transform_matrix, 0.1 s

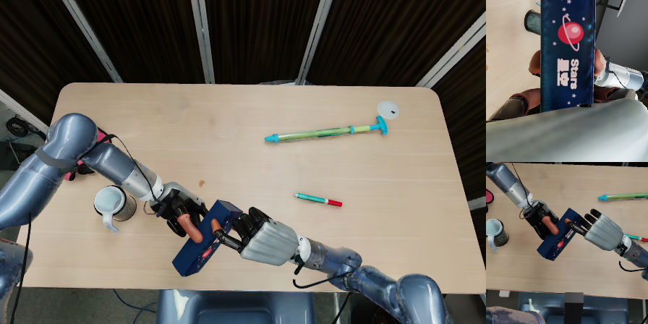R 313 25 314, 30 88 -37, -15 43 89, 55, tips -6 90 125, -15 135 144, -20 84 86, -32 86 70, -46 89 58. L 284 62 294, -66 -72 23, 13 -41 -90, 54, tips 2 88 126, 16 131 141, 21 81 89, 33 83 70, 50 84 62. Camera 217 -14 892, 36 2 -93, 5 -100 0
right matrix: -0.942 -0.151 0.298 0.313 0.210 0.429 0.879 0.025 -0.260 0.891 -0.372 0.314; gripper: 0.055; thumb: -0.006 0.090 0.125; index: -0.015 0.135 0.144; middle: -0.020 0.084 0.086; ring: -0.032 0.086 0.070; little: -0.046 0.089 0.058
left matrix: -0.743 0.131 -0.656 0.284 0.563 -0.408 -0.719 0.062 -0.362 -0.904 0.229 0.294; gripper: 0.054; thumb: 0.002 0.088 0.126; index: 0.016 0.131 0.141; middle: 0.021 0.081 0.089; ring: 0.033 0.083 0.070; little: 0.050 0.084 0.062

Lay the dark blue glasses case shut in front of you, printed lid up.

right matrix: -0.942 -0.151 0.300 0.313 0.211 0.427 0.879 0.025 -0.261 0.891 -0.371 0.315; gripper: 0.042
left matrix: -0.743 0.133 -0.657 0.284 0.563 -0.407 -0.719 0.062 -0.362 -0.904 0.227 0.294; gripper: 0.044
